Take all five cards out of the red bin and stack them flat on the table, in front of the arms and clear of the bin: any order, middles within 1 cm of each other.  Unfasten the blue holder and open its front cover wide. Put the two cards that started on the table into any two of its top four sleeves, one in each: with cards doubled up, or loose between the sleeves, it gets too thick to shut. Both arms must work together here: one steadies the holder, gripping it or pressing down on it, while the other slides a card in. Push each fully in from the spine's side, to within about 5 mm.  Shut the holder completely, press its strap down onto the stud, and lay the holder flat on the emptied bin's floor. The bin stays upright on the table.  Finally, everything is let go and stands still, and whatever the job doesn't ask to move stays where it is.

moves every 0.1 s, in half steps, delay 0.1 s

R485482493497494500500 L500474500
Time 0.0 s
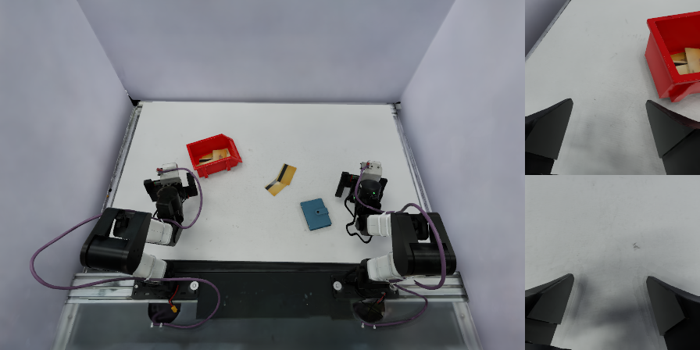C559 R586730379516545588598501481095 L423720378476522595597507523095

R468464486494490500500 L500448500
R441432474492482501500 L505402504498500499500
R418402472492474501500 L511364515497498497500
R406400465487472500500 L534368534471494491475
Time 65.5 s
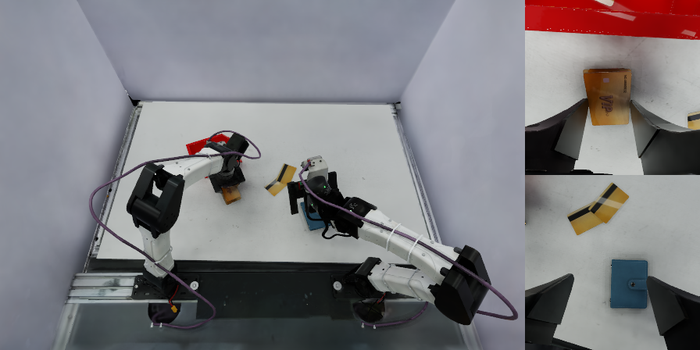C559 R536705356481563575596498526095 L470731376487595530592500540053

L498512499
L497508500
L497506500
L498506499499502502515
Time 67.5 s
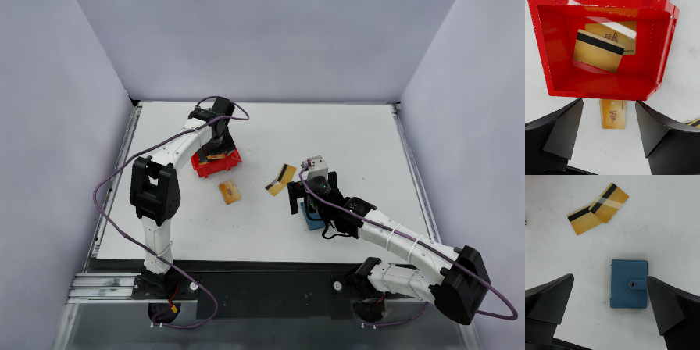C559 R536705356481563575596498526095 L460712398481591537592504539067

L492466543516506500500
L494470529513504500500
L495472525511502499500
L496472523510502501500
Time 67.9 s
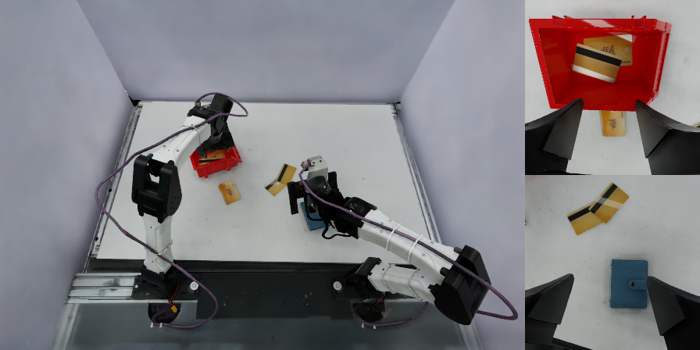C559 R536705356481563575596498526095 L459712401481590540593503537067

L495472522510502501500
L496474520510500501500
L495482515507500501500
L496490507
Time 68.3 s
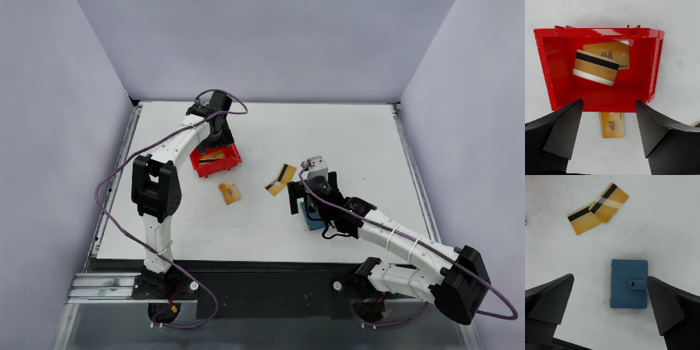C559 R536705356481563575596498526095 L459709403481589543593502536067

L499494504
L502496501
L500496500
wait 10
L489506504495504496468
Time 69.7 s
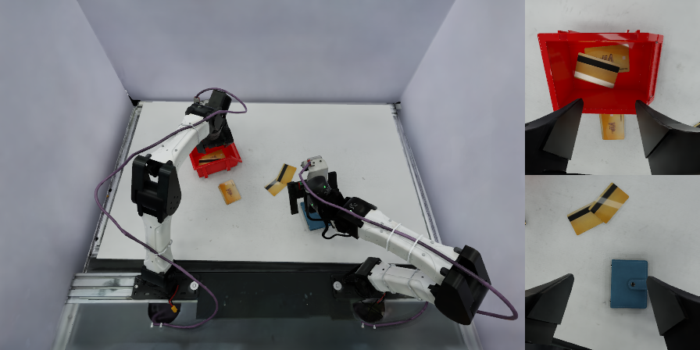C559 R536705356481563575596498526095 L458709404481588544593502536067

L478516507491508495468
L466540513482516493478
L464564514475522489500
L481594510471526488500
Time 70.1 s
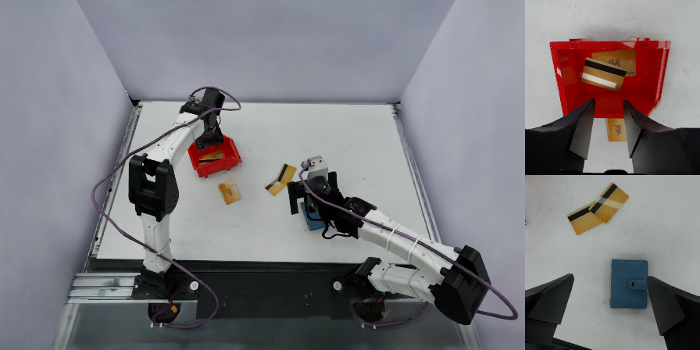C559 R536705356481563575596498526095 L453709406482589542594502535035

L499618502468528488500
L515616495475524489500
L522604493484518491500
L519588487488512492500
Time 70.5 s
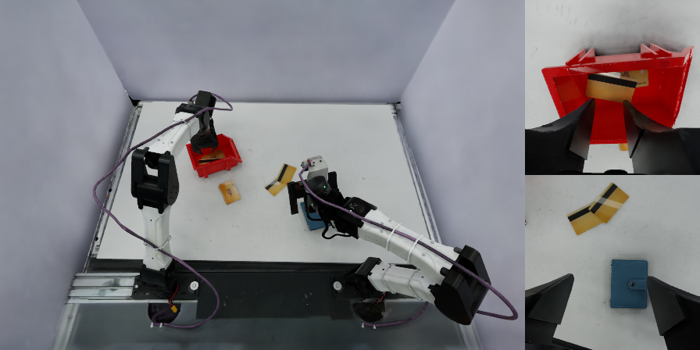C559 R536705356481563575596498526095 L450720409488593535596502527035

L514582486488508495500
L514580483488506495500
L513580482487506497500
L511578475485504495500
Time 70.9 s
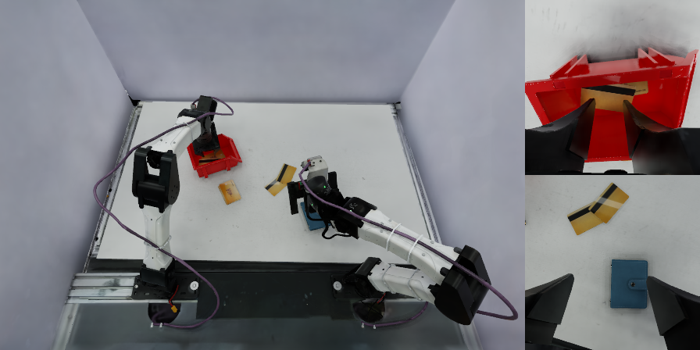C559 R536705356481563575596498526095 L450725410490593536597501525035

L509574471485504495500
L510564469485504495500
L509556471485504495500
L511546475487504497500
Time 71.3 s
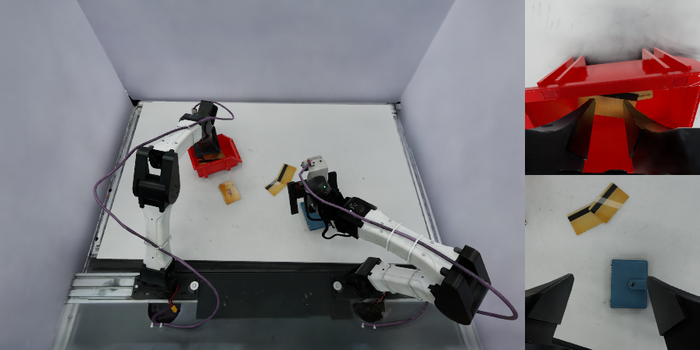C559 R536705356481563575596498526095 L450730409490593536597501524035

L511544475487504497500
L524544481485488495500
L537546487485470495500
L549542495487454494500
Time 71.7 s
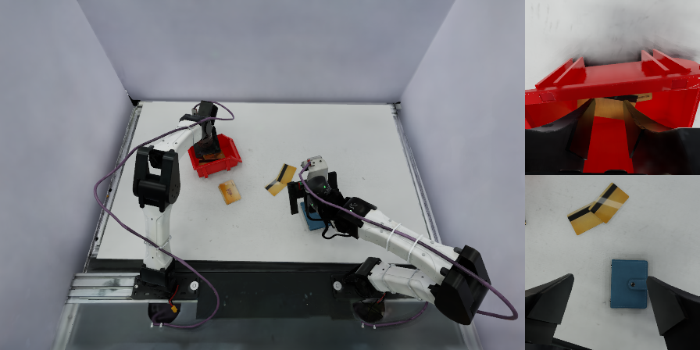C559 R536705356481563575596498526095 L450731409490593535596501526035

L556526503490444497500
L541512498493456499500
L522516487492470501500
L501518477489480504500
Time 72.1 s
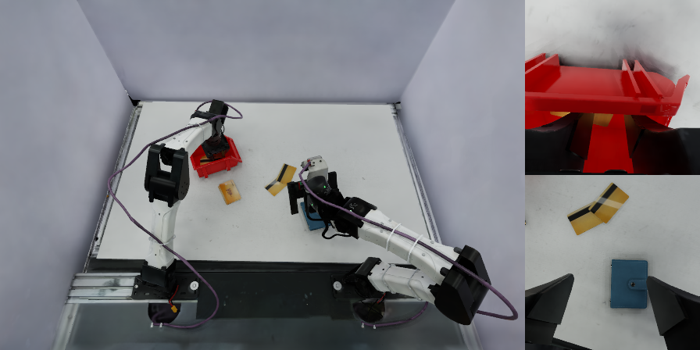C559 R536705356481563575596498526095 L458733412487594532590498544035

L497516479490488505500
L496516483490492505500
L496516486492494503500
L499514489493496502500
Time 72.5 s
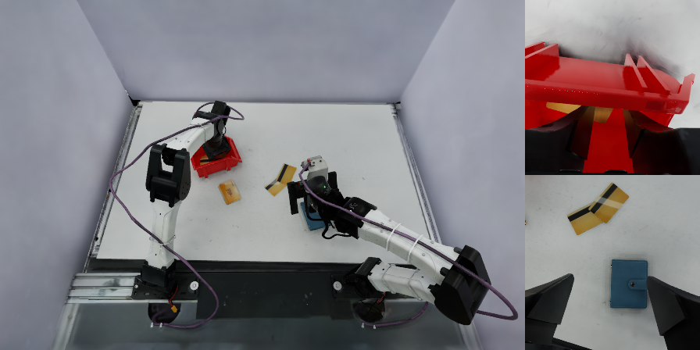C559 R536705356481563575596498526095 L458734410485594530587499549035

L499512492495498503500
L499510492
L499510492
L497510492
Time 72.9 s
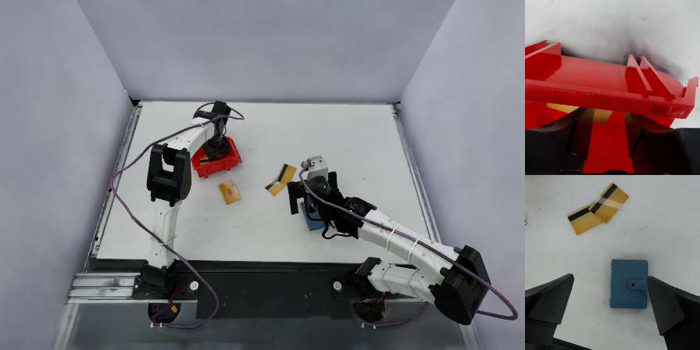C559 R536705356481563575596498526095 L458734410483594528586500550035

L498510493
L491510489
L483510489
L485510487
L489510485
L490510487
L490510487
L490494487
L490478487
L491456489
L494434495
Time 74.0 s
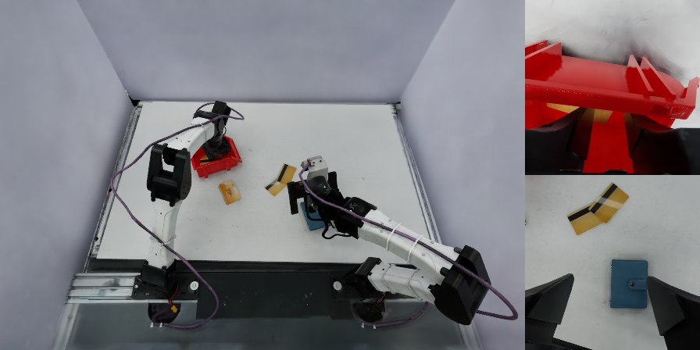C559 R536705356481563575596498526095 L458734409483595527586501550035

L496410502
L498394512505502497500
L496394505506504500500
L494398498506506502500
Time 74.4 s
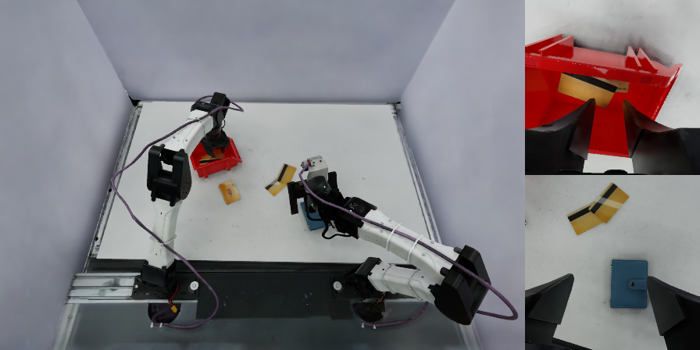C559 R536705356481563575596498526095 L458723410482595527586502551035

L494414482515516507534
L496426471522526514534
L499440465527528512524
L508428481538528508500
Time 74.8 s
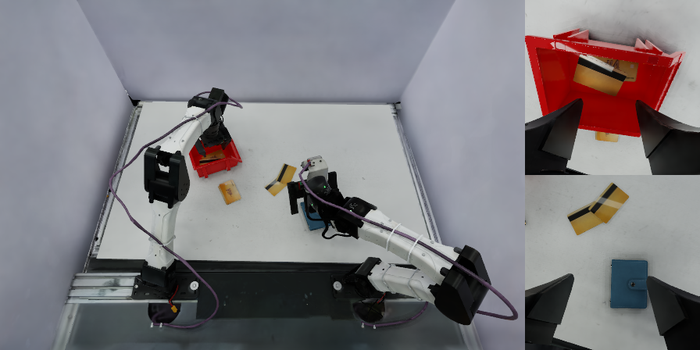C559 R536705356481563575596498526095 L455718405479594526588507547069

L515426510540522500500
L512438523533516499500
L507452529525510498500
L505464522518508497500
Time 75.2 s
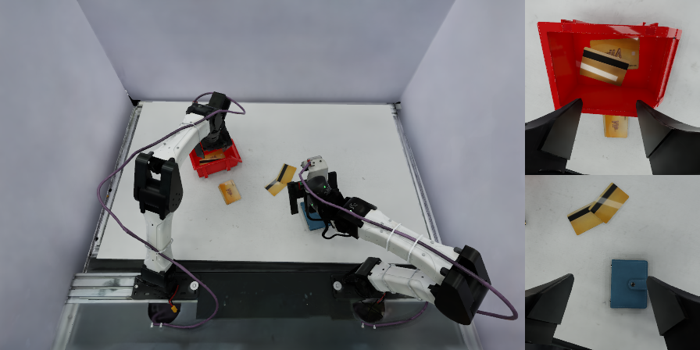C559 R536705356481563575596498526095 L457713402479591536592506540069

L503466515515506497500
L504466514515506497500
L504466511514504496500
L502468507513502498500
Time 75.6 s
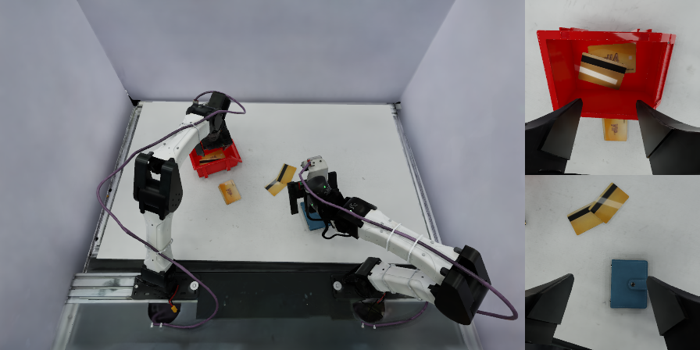C559 R536705356481563575596498526095 L457712404480590539592504538069

L502476507508502497500
L502492501
L500506500
L500512497
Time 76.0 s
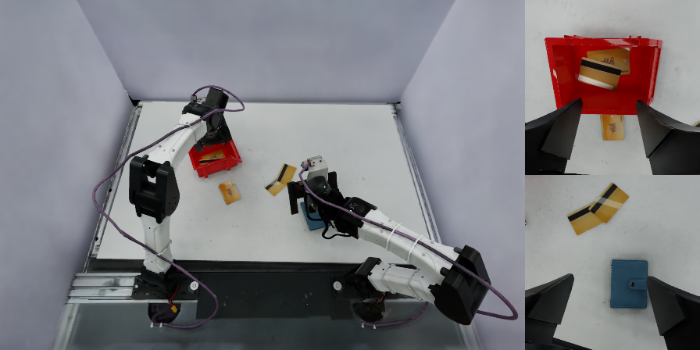C559 R536705356481563575596498526095 L457707405481587545593501537069

L501512496
L501512496
L503510497
L501508498
L503506500
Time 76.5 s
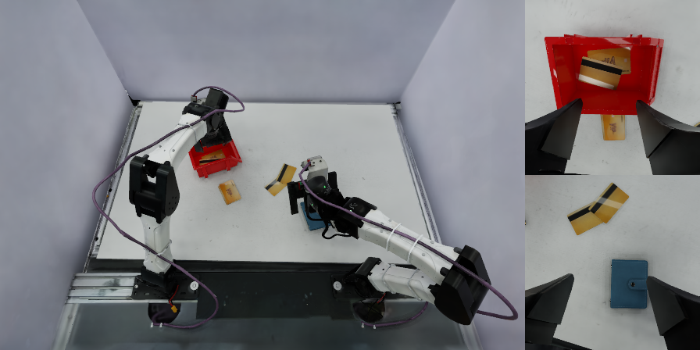C559 R536705356481563575596498526095 L457708405481587545593501537069

L501506498
L503506500
L503506500
L503506500
L503506500
L503506500
L501504498
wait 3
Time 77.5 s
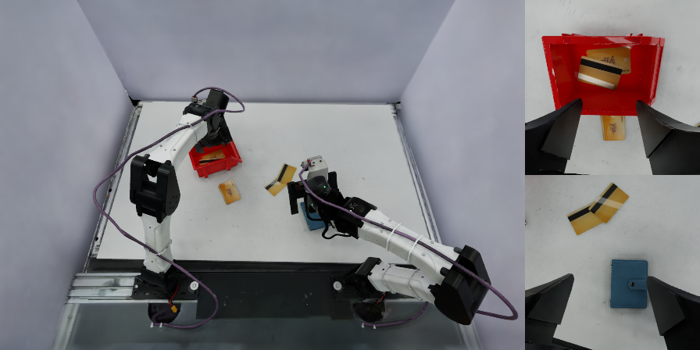C559 R536705356481563575596498526095 L457709405481588544593501537069

L489508504496502499466
L477516509491506498466
L467540514484514494476
L453558521477520493500
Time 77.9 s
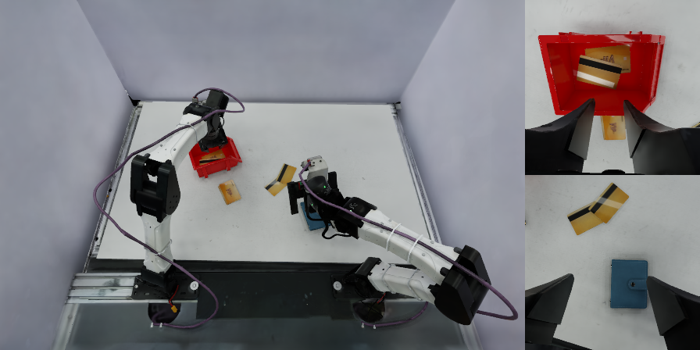C559 R536705356481563575596498526095 L457710405483589542594501535036

L461570522478522492500
L477574517481522492500
L497566510490518494500
L508556512500514494500
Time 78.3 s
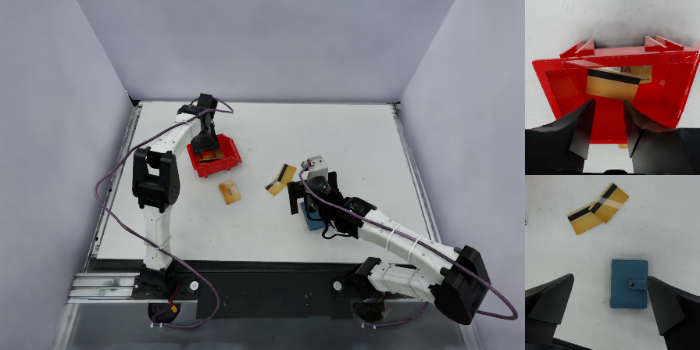C559 R536705356481563575596498526095 L450723406488595529596503528036

L505546512504508495500
L502542510504506498500
L501538511
L499538510
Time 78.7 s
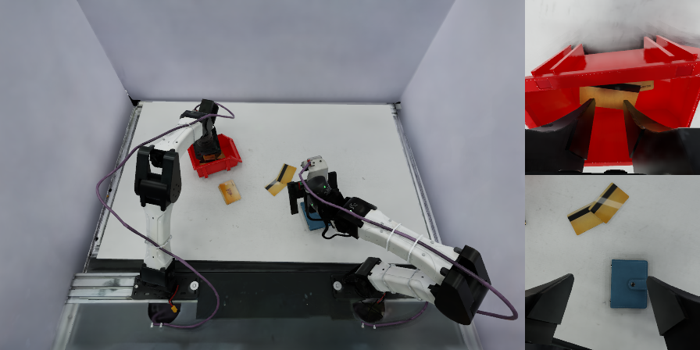C559 R536705356481563575596498526095 L451729406491595529597502525036

L497538503
L495536496
L497526497
L499514502
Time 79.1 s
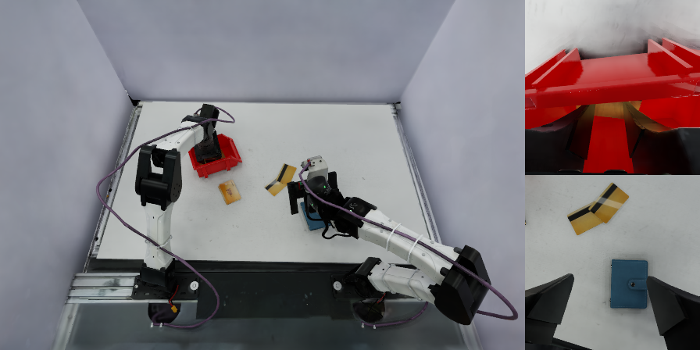C559 R536705356481563575596498526095 L451734406491595529597502524036

L497514500
L496514499
L496514499
L497514497
L497514497
L495514496
L503514500501490498500
L510514503500480500500
L516514506500472500500
